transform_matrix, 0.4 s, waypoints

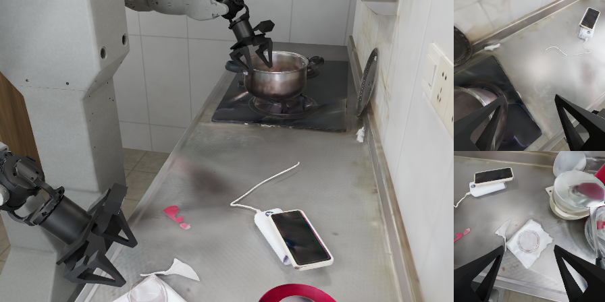R 324 -465 125, 69 11 -71, 16 -99 0, 89. L 460 298 219, 50 -38 -78, -57 -82 3, 89. Camera 583 -934 619, -16 86 -49, 98 18 0
right matrix: 0.705 0.160 0.691 0.324 0.113 -0.987 0.113 -0.465 0.700 -0.002 -0.714 0.125; gripper: 0.089
left matrix: 0.649 -0.575 0.498 0.460 -0.435 -0.818 -0.377 0.298 0.624 0.028 -0.781 0.219; gripper: 0.089

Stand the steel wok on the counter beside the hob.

right matrix: 0.708 0.169 0.685 0.323 0.120 -0.986 0.118 -0.467 0.696 -0.001 -0.719 0.125; gripper: 0.090
left matrix: 0.719 -0.527 0.454 0.442 -0.443 -0.850 -0.284 0.394 0.536 0.003 -0.844 0.227; gripper: 0.090
